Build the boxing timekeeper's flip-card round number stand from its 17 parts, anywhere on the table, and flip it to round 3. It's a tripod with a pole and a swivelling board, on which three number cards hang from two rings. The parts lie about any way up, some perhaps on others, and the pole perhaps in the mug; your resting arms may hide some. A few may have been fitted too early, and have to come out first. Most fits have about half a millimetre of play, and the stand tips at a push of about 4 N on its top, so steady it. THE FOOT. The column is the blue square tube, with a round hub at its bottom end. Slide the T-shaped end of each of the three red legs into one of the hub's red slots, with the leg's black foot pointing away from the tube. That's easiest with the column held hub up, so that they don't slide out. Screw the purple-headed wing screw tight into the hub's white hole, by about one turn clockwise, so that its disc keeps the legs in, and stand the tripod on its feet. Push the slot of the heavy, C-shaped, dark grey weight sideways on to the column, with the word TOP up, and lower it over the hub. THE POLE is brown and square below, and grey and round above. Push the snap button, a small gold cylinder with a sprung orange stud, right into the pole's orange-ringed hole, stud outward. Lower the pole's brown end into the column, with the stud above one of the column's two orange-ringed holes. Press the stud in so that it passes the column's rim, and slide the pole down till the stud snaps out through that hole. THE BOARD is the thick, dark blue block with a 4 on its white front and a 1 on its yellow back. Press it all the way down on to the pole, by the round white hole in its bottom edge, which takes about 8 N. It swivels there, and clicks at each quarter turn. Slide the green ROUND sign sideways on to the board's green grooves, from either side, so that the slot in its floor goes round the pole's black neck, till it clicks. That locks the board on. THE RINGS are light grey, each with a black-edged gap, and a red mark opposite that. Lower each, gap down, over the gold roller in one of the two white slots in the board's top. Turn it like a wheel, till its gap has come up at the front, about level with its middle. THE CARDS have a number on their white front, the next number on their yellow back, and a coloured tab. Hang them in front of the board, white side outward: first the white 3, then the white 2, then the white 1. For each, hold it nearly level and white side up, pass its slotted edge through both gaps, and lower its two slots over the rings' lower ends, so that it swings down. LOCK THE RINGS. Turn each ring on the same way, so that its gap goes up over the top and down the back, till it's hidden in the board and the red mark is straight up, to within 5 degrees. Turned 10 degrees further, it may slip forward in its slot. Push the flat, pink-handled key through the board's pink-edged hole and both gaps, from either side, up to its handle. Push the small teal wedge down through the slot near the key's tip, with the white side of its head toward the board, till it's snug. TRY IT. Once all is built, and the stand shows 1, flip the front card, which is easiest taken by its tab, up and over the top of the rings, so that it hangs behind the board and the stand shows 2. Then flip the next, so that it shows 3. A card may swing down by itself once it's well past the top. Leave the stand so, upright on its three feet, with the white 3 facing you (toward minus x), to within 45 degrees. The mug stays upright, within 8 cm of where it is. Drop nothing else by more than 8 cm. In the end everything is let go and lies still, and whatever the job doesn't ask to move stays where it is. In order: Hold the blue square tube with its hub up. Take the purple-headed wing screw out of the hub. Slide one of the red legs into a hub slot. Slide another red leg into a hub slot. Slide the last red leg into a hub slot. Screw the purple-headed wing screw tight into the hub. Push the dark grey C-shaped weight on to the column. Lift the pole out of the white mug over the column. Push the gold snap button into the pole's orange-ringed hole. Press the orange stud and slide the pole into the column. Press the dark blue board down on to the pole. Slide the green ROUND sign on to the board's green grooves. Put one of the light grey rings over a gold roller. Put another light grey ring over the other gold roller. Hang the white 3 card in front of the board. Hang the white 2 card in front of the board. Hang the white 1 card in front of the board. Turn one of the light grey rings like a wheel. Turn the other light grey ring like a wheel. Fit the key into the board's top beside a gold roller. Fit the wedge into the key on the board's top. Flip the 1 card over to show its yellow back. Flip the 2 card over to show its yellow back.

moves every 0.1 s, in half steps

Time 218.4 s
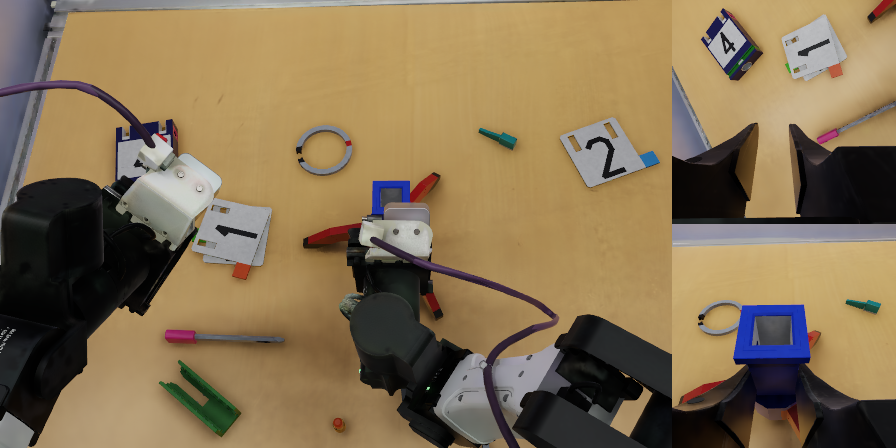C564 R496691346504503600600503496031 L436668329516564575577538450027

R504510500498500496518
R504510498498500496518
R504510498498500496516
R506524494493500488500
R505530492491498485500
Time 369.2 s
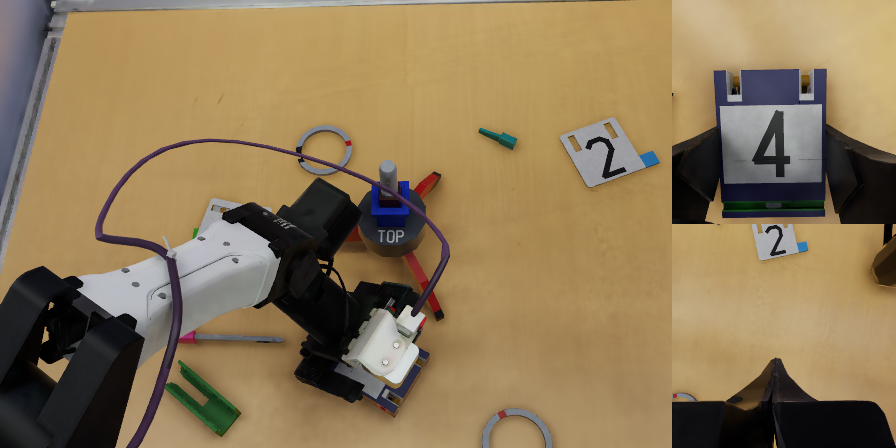C564 R569661321491564576599500512000 L491711305560570462446501416079

L500502496500500500508
L496502502
L495502508
L495502508502498506500
L486482501499496510500
L478462494495496514500
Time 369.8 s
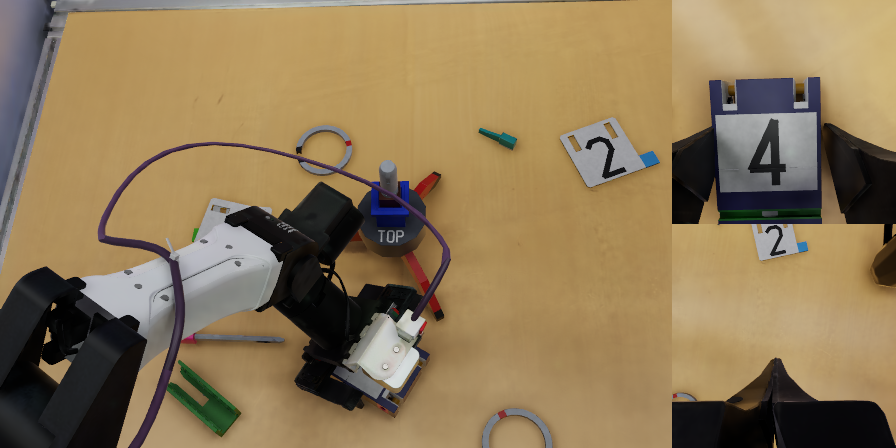C564 R569661321491564576599500512000 L491711304560569460445500417083

L467440492496494526500
L460422495499494538500
L460408509514494565500
L461404519528494588500
L472414526545494599500
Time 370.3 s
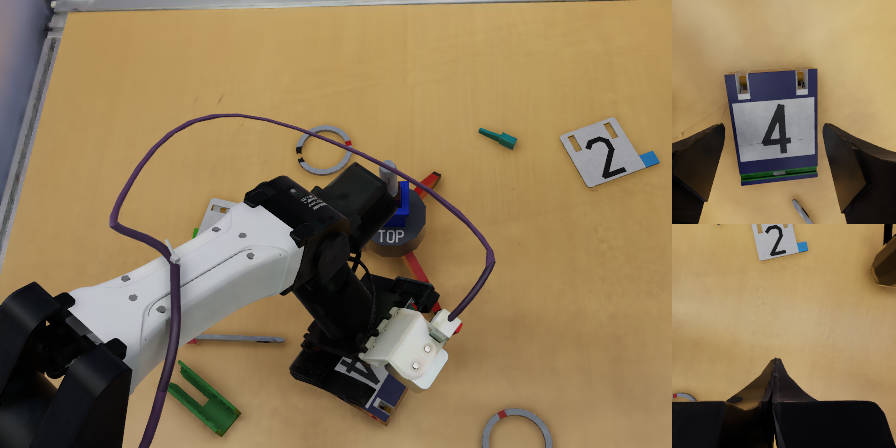C564 R569661321491564576599500512000 L490700304537586464444490418083

L472432528557490602500
L472464530567488598500
L474476536576488589500
L484490535577490569500
L496496536575494549500
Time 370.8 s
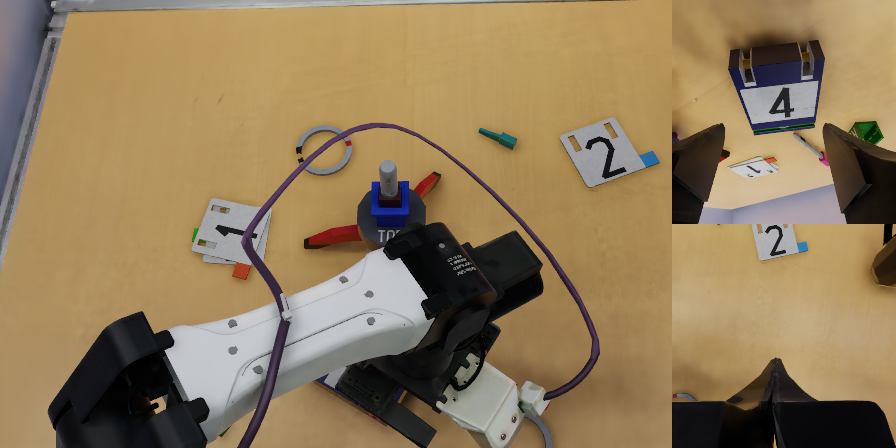C564 R569661321491564576599500512000 L492698303488599499444492418083

L490508529552494531500
L488520523531494516500
L483514521517492507500
L487502521512492503500
L496490522512492499500
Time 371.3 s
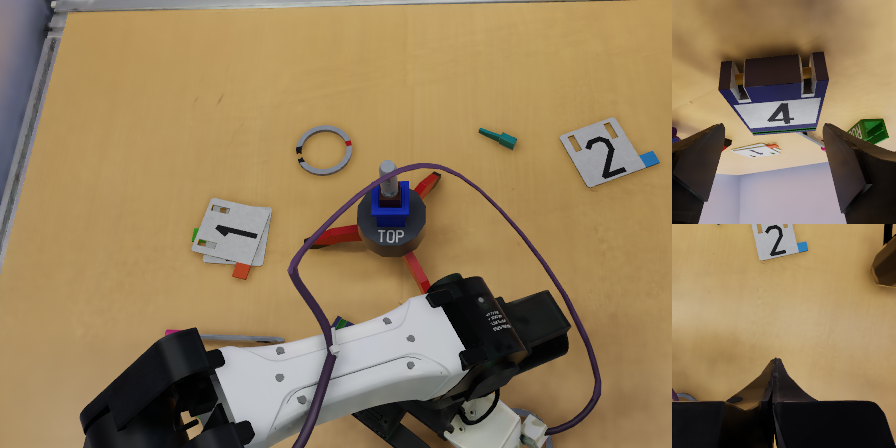C564 R569661321491564576599500512000 L491703303478597511442496419083

L497486522512492499500
L495486520510492499500
L493486519510492499500
L495486516508492499500
L497488514506494500500
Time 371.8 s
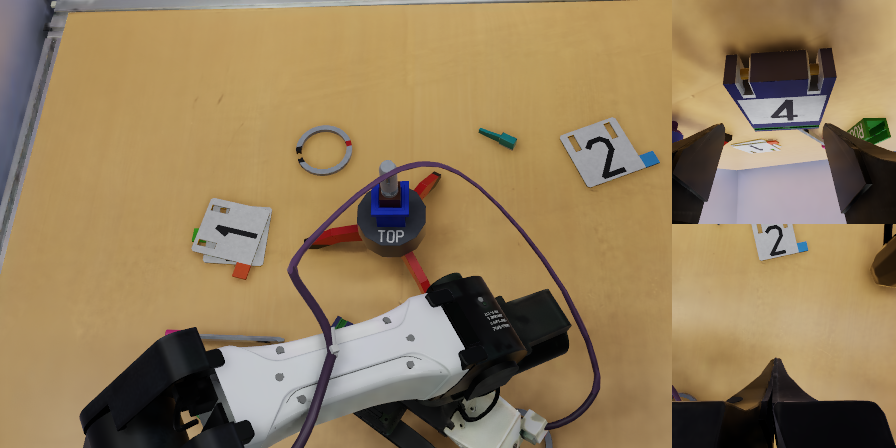C564 R569661321491564576599500512000 L491702304478596514444498417083

L499490512504494498500
L501490508
L504490504
L506492502
L506492500
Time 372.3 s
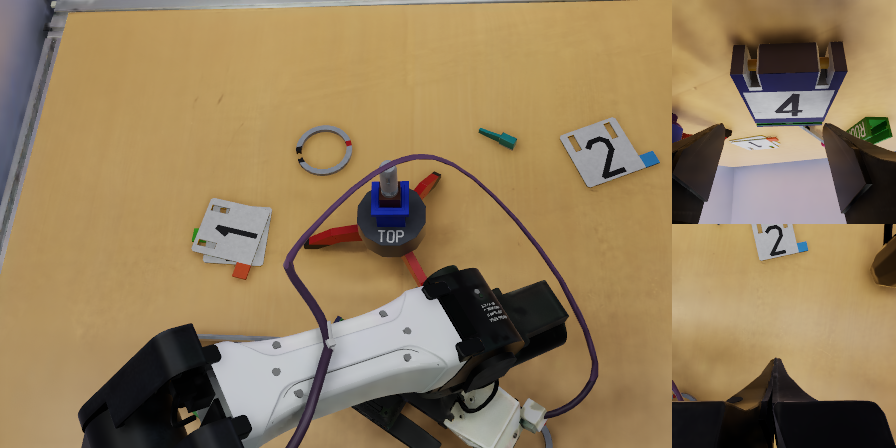C564 R569661321491564576599500512000 L491702306478596515446500416083

L502496498
L500498496
L500498496
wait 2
L494516498500498496500
L486530501502496494500
L484536501501494492500
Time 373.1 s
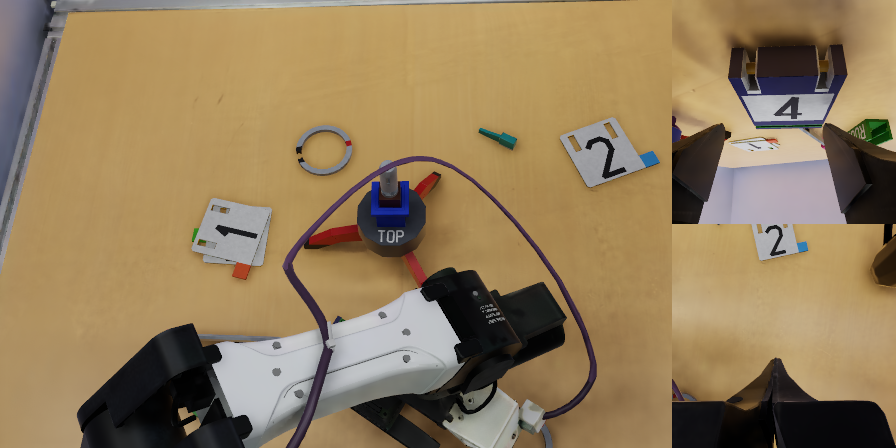C564 R569661321491564576599500512000 L489703305478596514446500416083

L482538501502494494500
L492530505503496492500
L496528504504498494500
L496522502
L492526503
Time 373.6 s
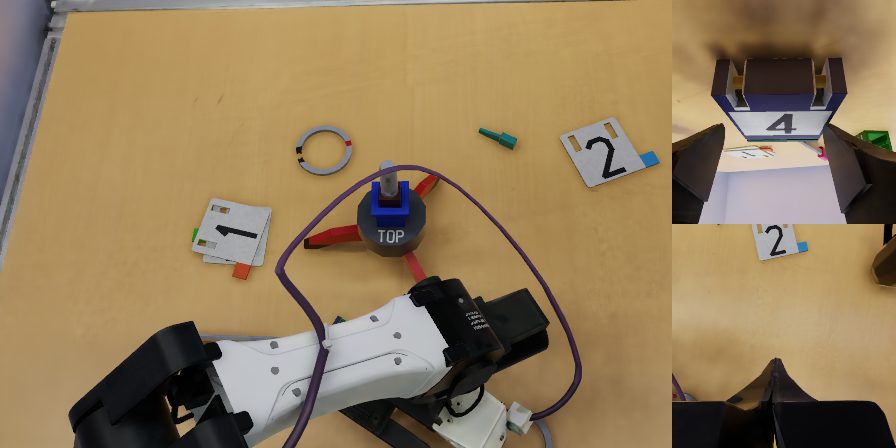C564 R569661321491564576599500512000 L488707305478597515447501415083

L490530501500498500500
L484536499
L482540497496498504500
L482542497
L482542497496498504500
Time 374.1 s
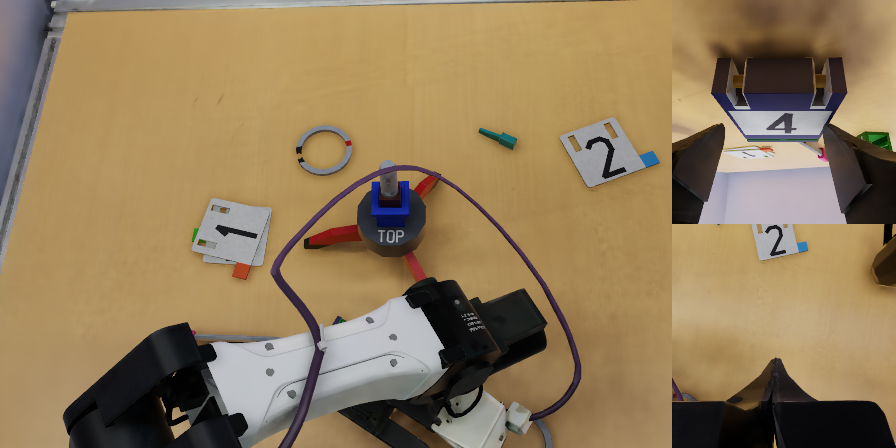C564 R569661321491564576599500512000 L488707305480597515447502415083

L482542499496498504500
L482540499496498504500
L482542499496498506500
L482542499496498506500
L482540499496498506500
L482540499496498506500
L482540499496498506500
L482540499496498506500
L482542499496498506500
L482542499496498506500
L482542499496498506500
L482542499496498506500
L500500500500500500500
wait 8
L498484496498500502500
L491466491496500506500
L495448490
L497438490498500504500
L503444490500500500500
L505452492502500498500
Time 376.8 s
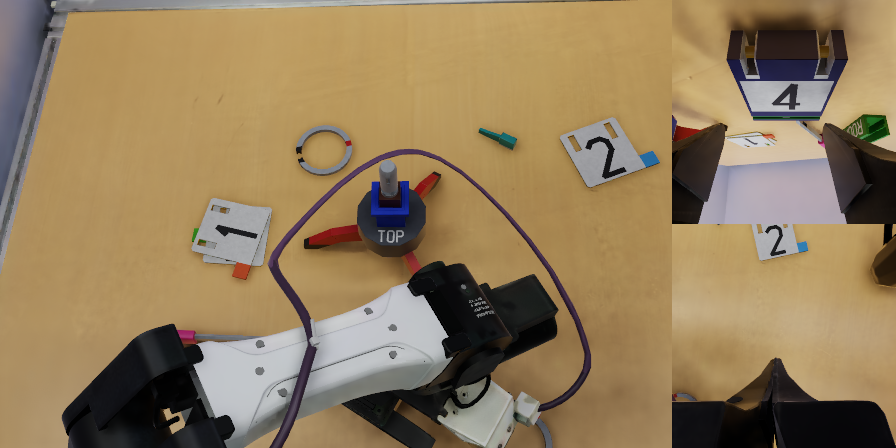C564 R569661321491564576599500512000 L489700306479597515448502415083

L503464492
L501474492
L497480492
L497484490
L499484492
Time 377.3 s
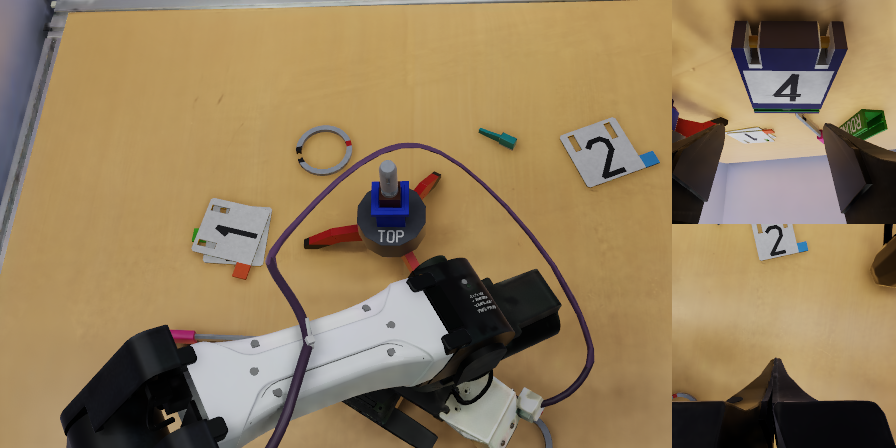C564 R569661321491564576599500512000 L489698306479597515449502414083

L499484492
L499486492
L502490494
L502496496
hold
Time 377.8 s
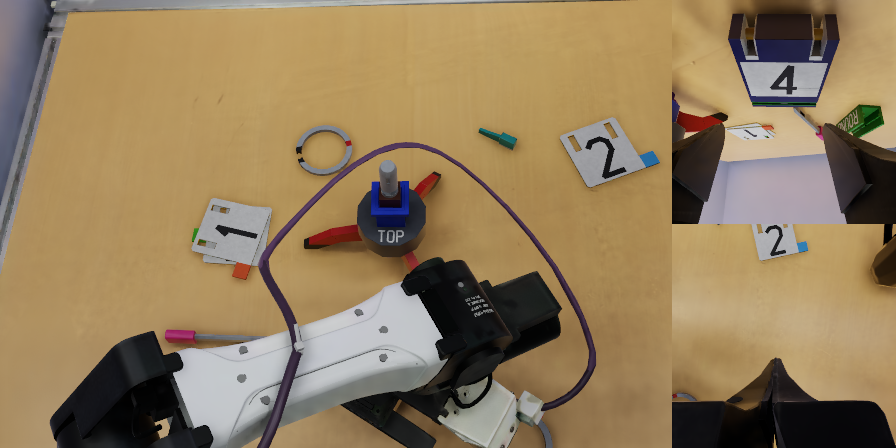C564 R569661321491564576599500512000 L489696305480597516448503415083

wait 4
L500512498498500500500
L500520496
L500526494496502502500
L497530492
L491534493
L487538493494500504500
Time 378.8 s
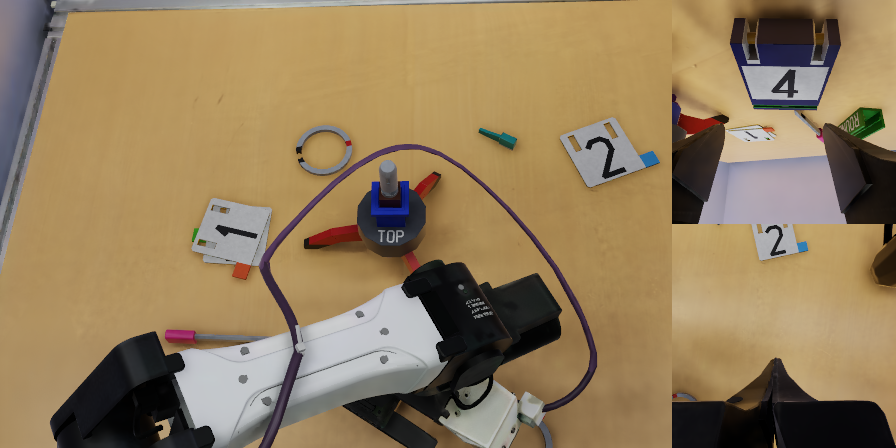C564 R569661321491564576599500512000 L489697305481597516448504415083

L484538495494500506500
L486536497494500506500
L488532497496500506500
L488530497496500504500
L488528497496500504500
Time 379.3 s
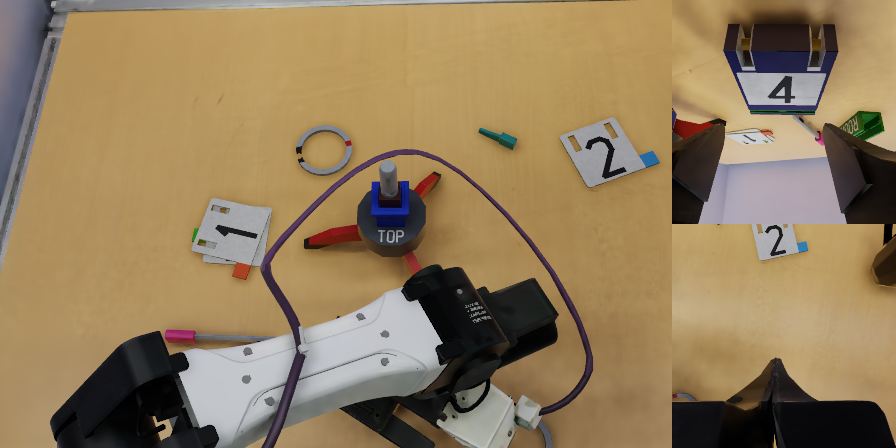C564 R569661321491564576599500512000 L489698305480597516448503415083

L488526499496500506500
L490524499496500504500
L490522499496500504500
L490522499496500504500
L494516496
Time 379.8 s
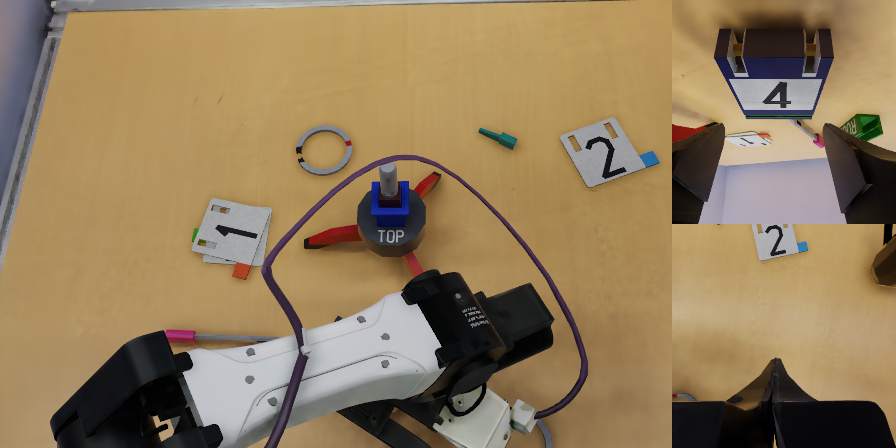C564 R569661321491564576599500512000 L488700304479597515448502415083

L498512498
L498508500
L498506500
hold
hold
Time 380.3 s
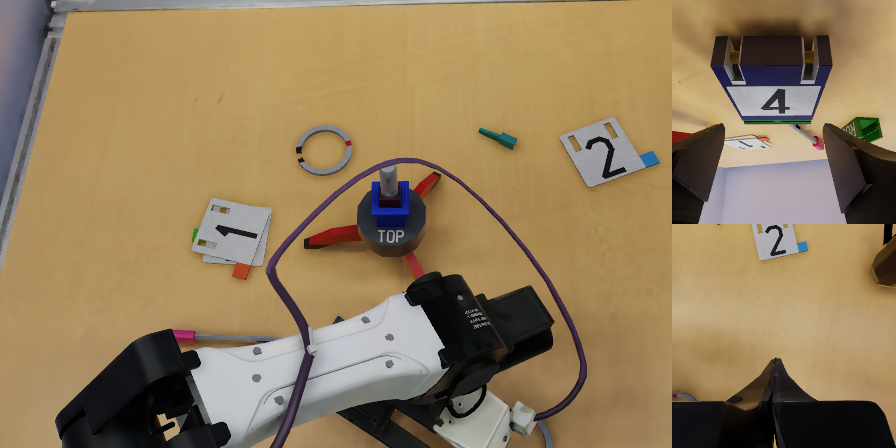C564 R569661321491564576599500512000 L488702304479597514448501415083

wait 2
L500518504
L501532508500502500500
L501538510
L501536510
L503528512
L503522510
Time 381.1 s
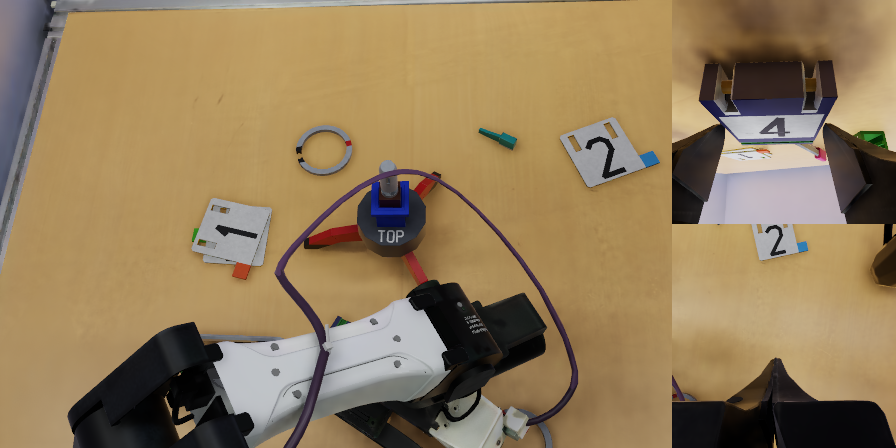C564 R569661321491564576599500512000 L487708304478597514447500415083

L503516508
L500514506
L498514504500500500500
L494516502
L492516503
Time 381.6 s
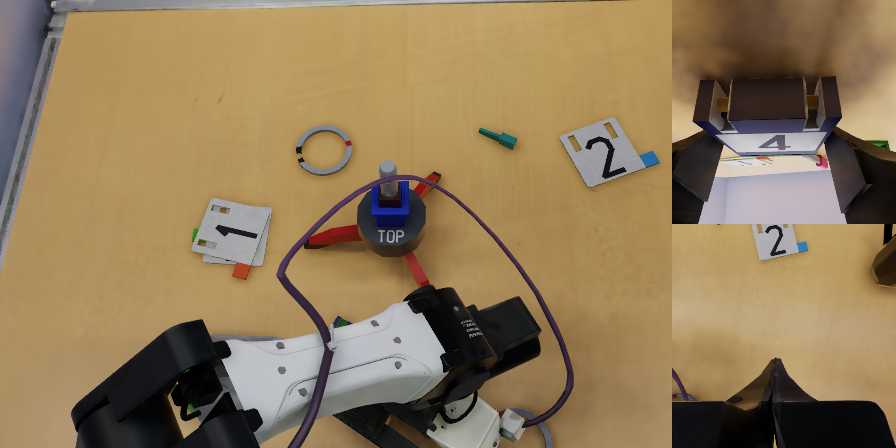C564 R569661321491564576599500512000 L486711305478597513447499415083

L494510502
L498504504
L502500506
L502498504
hold
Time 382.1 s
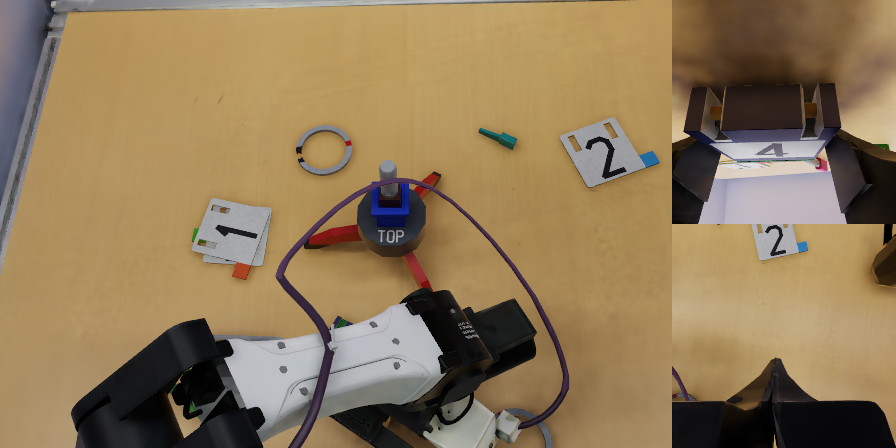C564 R569661321491564576599500512000 L485712305478597513447499415083

hold
hold
L500498502500498502478
L500498502500498502478
L500498502500500502483
L500498502500500500487
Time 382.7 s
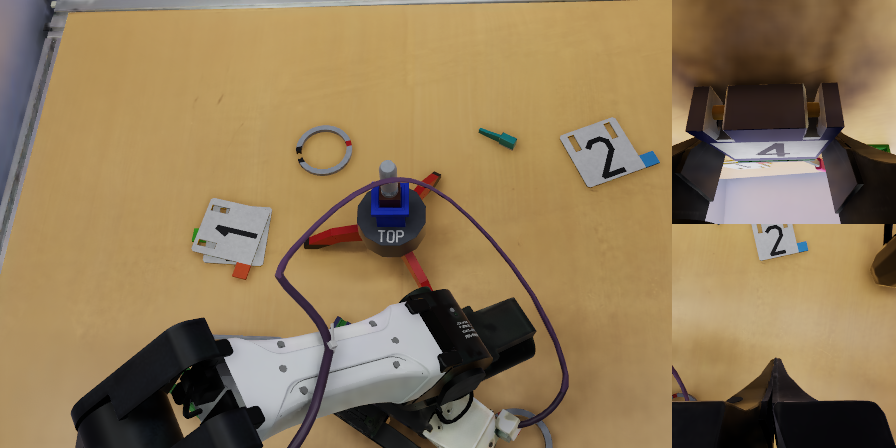C564 R569661321491564576599500512000 L485712305478597513447499415076

L500498502500500502486
L500498502500500502486
hold
hold
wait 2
L494476496498498502490
